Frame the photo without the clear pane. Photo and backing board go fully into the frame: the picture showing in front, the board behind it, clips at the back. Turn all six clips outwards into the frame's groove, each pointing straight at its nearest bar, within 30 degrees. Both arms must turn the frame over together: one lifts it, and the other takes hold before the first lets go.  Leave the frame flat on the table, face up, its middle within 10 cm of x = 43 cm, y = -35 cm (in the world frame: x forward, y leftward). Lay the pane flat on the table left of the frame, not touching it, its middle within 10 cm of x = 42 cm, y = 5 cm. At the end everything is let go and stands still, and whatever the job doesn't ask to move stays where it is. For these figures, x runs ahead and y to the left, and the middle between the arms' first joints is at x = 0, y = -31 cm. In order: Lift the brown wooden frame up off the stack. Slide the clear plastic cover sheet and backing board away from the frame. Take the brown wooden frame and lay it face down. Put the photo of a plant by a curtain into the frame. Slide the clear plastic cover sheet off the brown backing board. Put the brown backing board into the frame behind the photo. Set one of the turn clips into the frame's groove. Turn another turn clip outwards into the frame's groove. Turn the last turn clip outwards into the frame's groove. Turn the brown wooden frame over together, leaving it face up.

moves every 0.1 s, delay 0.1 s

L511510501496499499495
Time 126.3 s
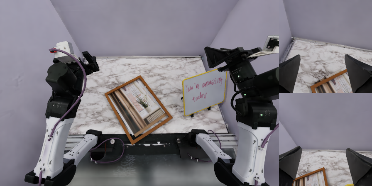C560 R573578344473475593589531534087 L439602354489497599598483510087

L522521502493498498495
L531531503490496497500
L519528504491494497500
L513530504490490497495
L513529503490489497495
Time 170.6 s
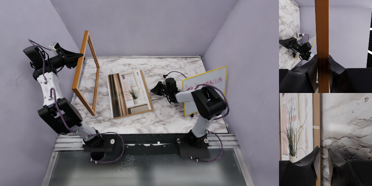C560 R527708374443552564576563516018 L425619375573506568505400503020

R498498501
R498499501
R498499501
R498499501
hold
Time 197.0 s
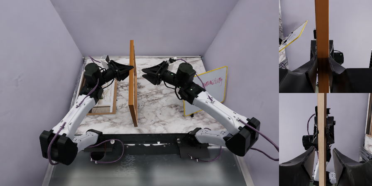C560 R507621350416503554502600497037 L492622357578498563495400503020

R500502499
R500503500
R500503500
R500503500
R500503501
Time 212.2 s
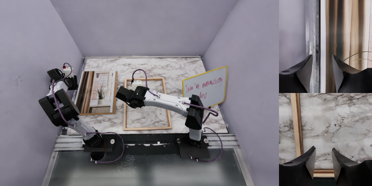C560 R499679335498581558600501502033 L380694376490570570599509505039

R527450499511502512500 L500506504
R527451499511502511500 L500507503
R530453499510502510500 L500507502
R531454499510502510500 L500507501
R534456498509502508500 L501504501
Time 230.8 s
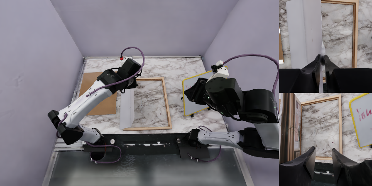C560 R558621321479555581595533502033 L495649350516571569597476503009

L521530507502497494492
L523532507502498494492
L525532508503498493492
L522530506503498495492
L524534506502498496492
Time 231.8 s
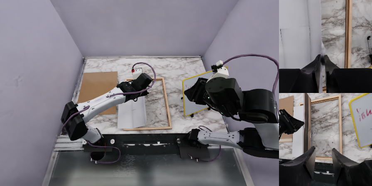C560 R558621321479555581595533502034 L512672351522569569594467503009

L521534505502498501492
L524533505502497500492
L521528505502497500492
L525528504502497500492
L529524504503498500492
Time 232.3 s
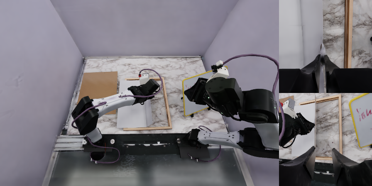C560 R558621321479555581595533502034 L520683351521570569595468503009

L527518505503498499492
L530517506503498498492
L527514507504497497492
L526514507504497498492
L519510506504498498492
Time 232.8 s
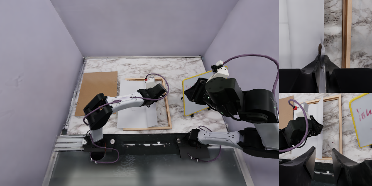C560 R558621321479555581595533502034 L529693351520570568595469504009

L515509505503498499492
L512506506503498498492
L513506506503497498492
L512508505503498499492
L511508504503498499492
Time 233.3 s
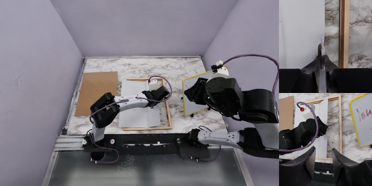C560 R558621321479555581595533502034 L534698352520570569595469504009

L510506504503498499492
L510505504503498498492
L510505504503498498492
L509505503502499498492
L508503503
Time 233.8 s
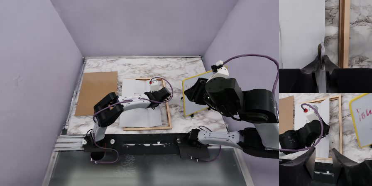C560 R558621321479555581595533502034 L536701352520569569595469504009

L507502503
L506501502
L505501502
L505501502
L504501501
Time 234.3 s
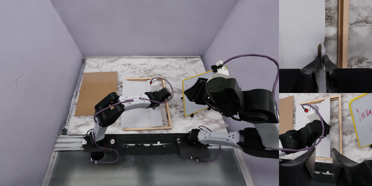C560 R558621321479555581595533502034 L537701353520569570595468504009

L504501501
L503501500
L502501500
hold
hold
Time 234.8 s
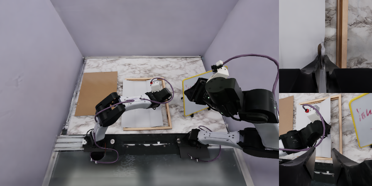C560 R558621321479555581595533502034 L538701353520568571595468504009

hold
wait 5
L506502501
L511504502
L516506502
L518506501
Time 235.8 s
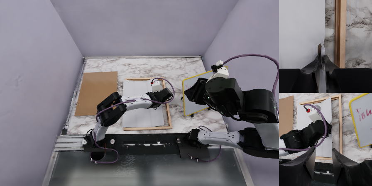C560 R558621321479555581595533502034 L541702354521568571594467504009

L516507500
L513507499
L509507498
L504506498
L503506498
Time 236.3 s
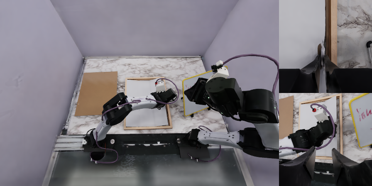C560 R558621321479555581595533502034 L547704354521567571594466504009

L503506498
L504507498
L504505498
L502502499
L498500499500499503492
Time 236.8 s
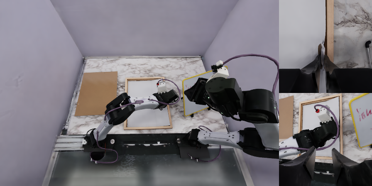C560 R558621321479555581595533502034 L550706354522567571594465504009

L495500499500499504492
L493501499500499504492
L492501500500499504492
L491501500500499504492
L492501500500499504492
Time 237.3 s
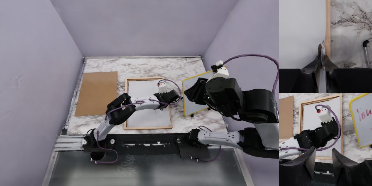C560 R558621321479555581595533502034 L552706354523567571593464504009

L492501500500499504492
L493500500500500503492
L495500500
L497499501
L497499501
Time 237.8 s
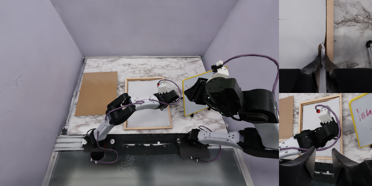C560 R558621321479555581595533502034 L550707354520568571594467505008

L498499501
L499498501
hold
hold
hold
hold
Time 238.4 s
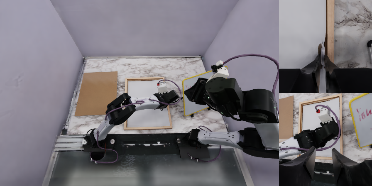C560 R558621321479555581595533502034 L550707354520568571595468504008

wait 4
L499486500
L498473500
L493461499
L490451500
L485447500
L481449501500499499492
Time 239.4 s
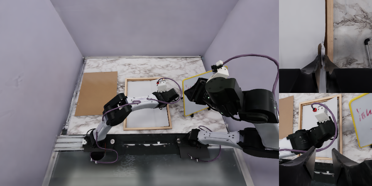C560 R558621321479555581595533502034 L546697353520568571595469504008

L476452501
L472455501499500501492
L469456501
L467458500498501502492
L466461498498501503492
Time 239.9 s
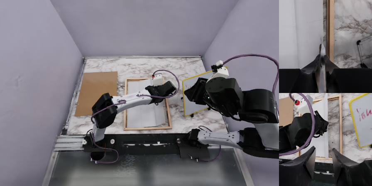C560 R558621321479555581595533502034 L536679353519567572595469505008

L466463498498501503492
L466464498498501504492
L466462498498502503492
L466460498498502503492
L467457498498502503492
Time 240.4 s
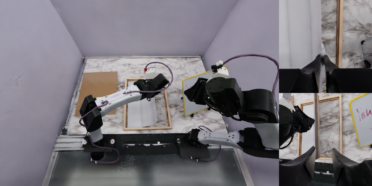C560 R558621321479555581595533502034 L523668353515568572596474505008

L468455498498502503492
L468456498498502504492
L466458497498502505492
L465459497498502506492
L464459496498502507492
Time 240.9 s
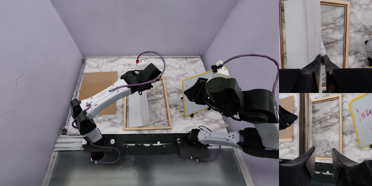C560 R558621321479555581595533502034 L510653353511569571598479505008

L464459496498502507492
L463461496498502508492
L462463496498502509492
L458467496498502509492
L456472496497502510492
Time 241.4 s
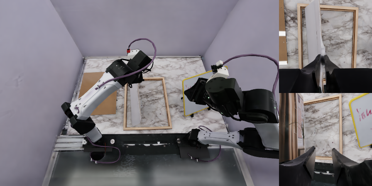C560 R558621321479555581595533502034 L495635353505569572599488505008

L454482496496501510492
L454484495497502508492
L468490495497502505492
L468493495498503503492
L469497495498503502492
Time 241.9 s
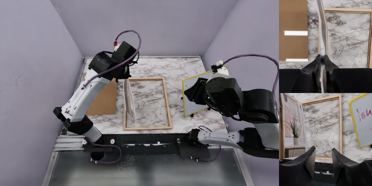C560 R558621321479555581595533502034 L478629352496570571600499506008

L474501498498503501492
L477503499498503500492
L485505502499504499492
L489507504499504498492
L493506506500503498492
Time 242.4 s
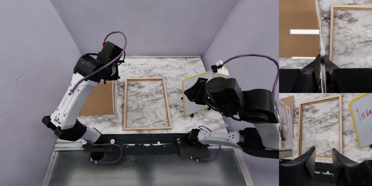C560 R558621321479555581595533502034 L465631350493572569600504507008

L500506507501503497492
L505507508501503496492
L508509508501503496492
L508508509501502496492
L508508508502502496492
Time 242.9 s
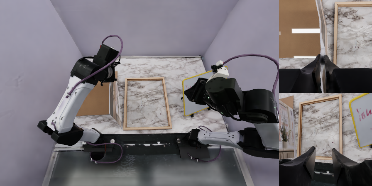C560 R558621321479555581595533502034 L463633349493573568600505505008

L508507508502502496492
L508506508502501496492
L508502509502501496492
L508501509501501496492
L508500508501501496492
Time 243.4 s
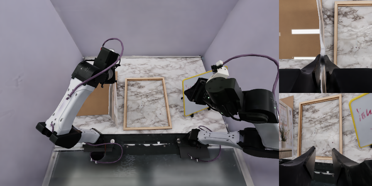C560 R558621321479555581595533502034 L463636349494572569600504505008

L508501507500501496492
L508501507500501496492
L508501507500501496492
L507501507500501497492
L506501506
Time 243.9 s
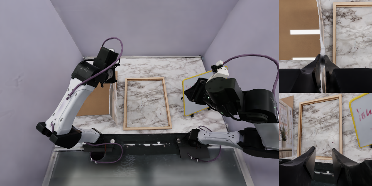C560 R558621321479555581595533502034 L463636350496572570600502504008

L505501505
L503502503
L501501502
hold
L499498500
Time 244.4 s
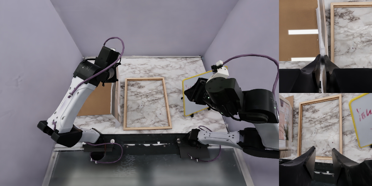C560 R558621321479555581595533502034 L465637351497572569600501503008

L499498500
L499498500
L499498500
L499498500
L500498500
L500498500
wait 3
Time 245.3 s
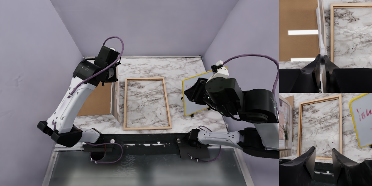C560 R558621321479555581595533502034 L465636351497572569600501503008

hold
hold
L509503500500500498492
L518505500500500497492
L526508501500500494492
L532510502501500493492
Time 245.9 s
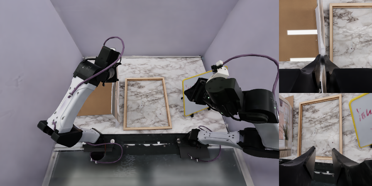C560 R558621321479555581595533502034 L468637351499572569600499502008

L532512503501499491492
L532515503501498490492
L531518503500497491492
L530517503499498492492
L528514503499498493492
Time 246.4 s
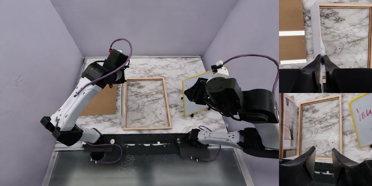C560 R558621321479555581595533502034 L479639351507571570599489502009

L519512503499498495492
L516512501499498496492
L513511500500498497492
L514512500499499497492
L513512500
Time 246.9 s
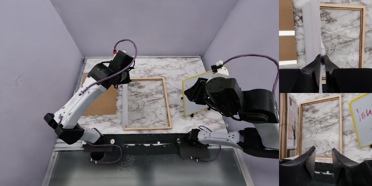C560 R558621321479555581595533502034 L484640352510570571599483503009

L512512501499499498492
L512512500
L512512500499499498492
L509511500
L506511500
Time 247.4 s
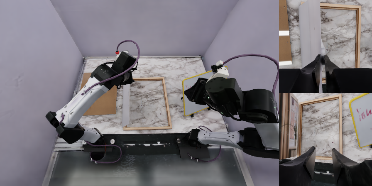C560 R558621321479555581595533502034 L488641352512570571598480503009

L504510500
L503510499
L503510499
L503510499
L502509499
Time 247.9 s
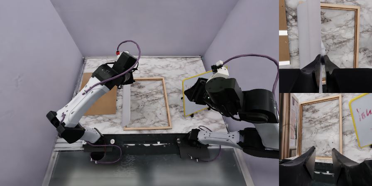C560 R558621321479555581595533502034 L489642352512570570598480503009

L500506500
L499503500
hold
hold
hold
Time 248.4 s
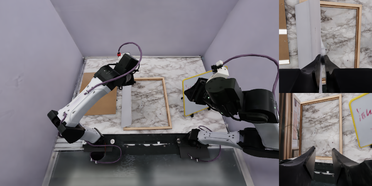C560 R558621321479555581595533502034 L489644352511571570598480504009

hold
hold
L510510500500500498492
L520521500501500495492
L527531500501500493492
L530532502501500491492
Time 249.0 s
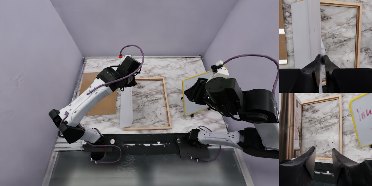C560 R558621321479555581595533502034 L493651351512572568598480504009

L531526505503499489492
L532523507504498488492
L533525506504499489492
L533528506503499491492
L532532506502499494492
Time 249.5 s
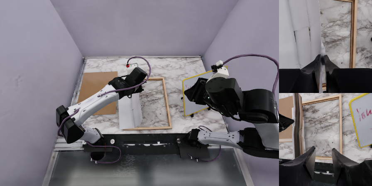C560 R558621321479555581595533502034 L502663351518570570596472503009

L531535506501499496492
L530535506501499497492
L530532506502498497492
L531530506502498497492
L532530505502498497492
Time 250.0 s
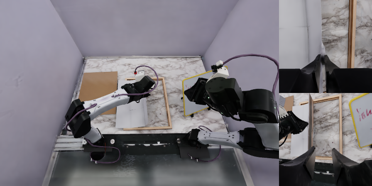C560 R558621321479555581595533502034 L514679352520570569595470503008

L534529506502499497492
L535528506502499498492
L535525505502499498492
L536521505502498497492
L537514507503498496492
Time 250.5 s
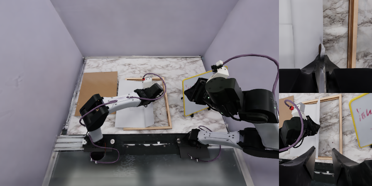C560 R558621321479555581595533502034 L524693351519571568596471503008

L537510509504498495492
L535509509503498495492
L532508509503498496492
L525502508503499496492
L523499507503499496492
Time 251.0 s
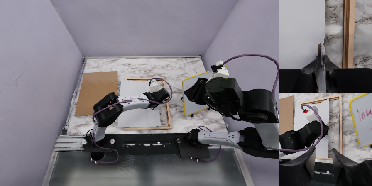C560 R558621321479555581595533502034 L536703352519570569596471504008

L521498506502499496492
L518495507502499497492
L518497506502499497492
L515497505
L516497506502499498492
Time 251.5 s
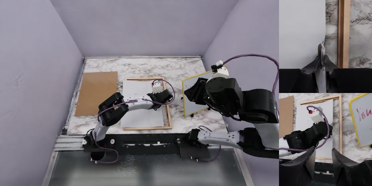C560 R558621321479555581595533502034 L540706352519569570595470504008

L514495505
L513495505
L512495505
L513496505
L514498504
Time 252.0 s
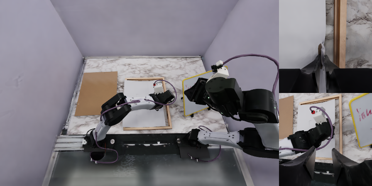C560 R558621321479555581595533502034 L543707353520569570595469504008

L511497504
L509495504
L506493504
L507492504
L506492504
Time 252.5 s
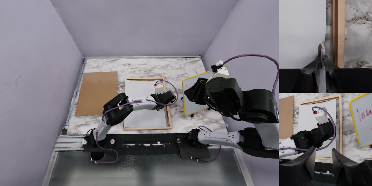C560 R558621321479555581595533502034 L544708353519569570595469504008

L506492504
L505494503
L501497501
hold
L498502500
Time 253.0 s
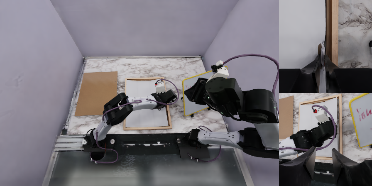C560 R558621321479555581595533502034 L546706354521567571594467504008

L498501500
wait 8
L501500500
L503500500
L505500500
L506500500
L505501500
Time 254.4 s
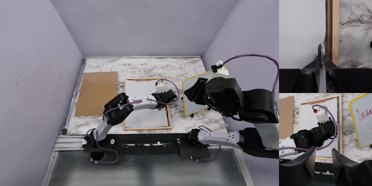C560 R558621321479555581595533502034 L547706354520568571595468504008

L504500500
L504499499
L504498499
L504498499
L503499500
L502500500
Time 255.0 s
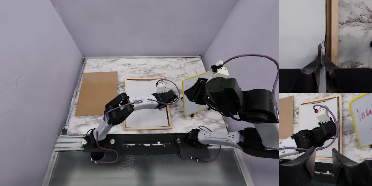C560 R558621321479555581595533502034 L547706354520568571595469504008

hold
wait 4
L502499500
L503499500
L503499500
L502499500
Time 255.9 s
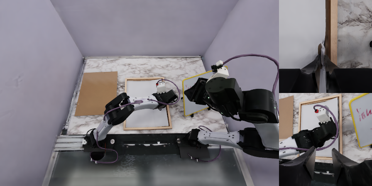C560 R558621321479555581595533502034 L548706354520568571595468504008

hold
hold
L501498500
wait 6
L500500500500500500514
L500500500500500500512
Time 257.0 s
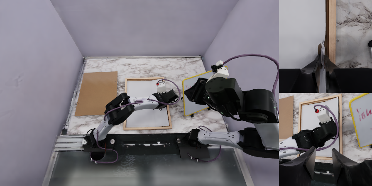C560 R558621321479555581595533502034 L548706354520568571595468504009

L499500500500500500511
hold
L499489500
L499477500
L486471500500500504500
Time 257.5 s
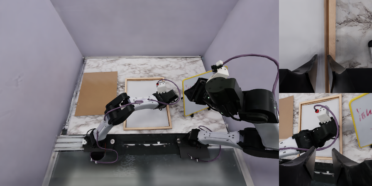C560 R558621321479555581595533502034 L549705354520568571595468504020

L471467499500500508500
L465470498499500510500
L455470499500500512500
L448476499500501514500
L439483500500500517500
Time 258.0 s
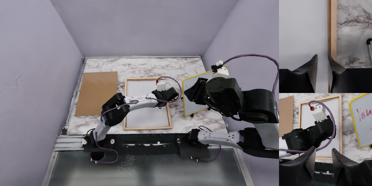C560 R558621321479555581595533502034 L544697353516569570596473504020

L448491500499500515500
L448493500499500516500
L446493500499501517500
L438493499498501520500
L448491500499501516500
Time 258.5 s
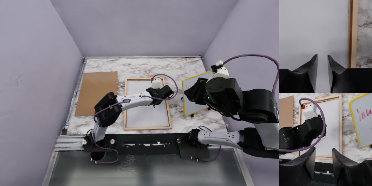C560 R558621321479555581595533502034 L527694353504571570599490504020

L448491504499500516500
L447495506498501518500
L439499509497500521500
L435499513496500523500
L435498514496500523500
